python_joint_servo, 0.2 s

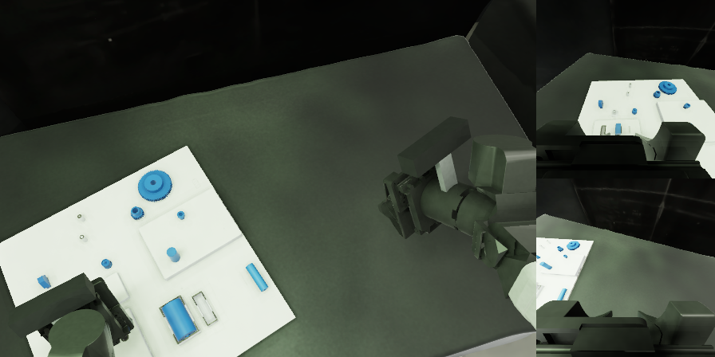R joints -13 73 49 -21 -25 -23, 331 -268 134, 72 27 -64, 35 -94 0, 48. L joints -17 74 25 15 -25 -16, 324 217 60, 84 20 -51, 22 -97 -1, 47. Camera 140 -7 754, 41 -12 -90, -29 -96 0
right.servo_j([-0.227, 1.270, 0.855, -0.373, -0.437, -0.395])
right.gripper.move(0.048)
left.servo_j([-0.293, 1.287, 0.431, 0.256, -0.443, -0.278])
left.gripper.move(0.047)

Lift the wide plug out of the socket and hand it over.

right.gripper.move(0.047)
left.servo_j([-0.294, 1.250, 0.374, 0.311, -0.483, -0.288])
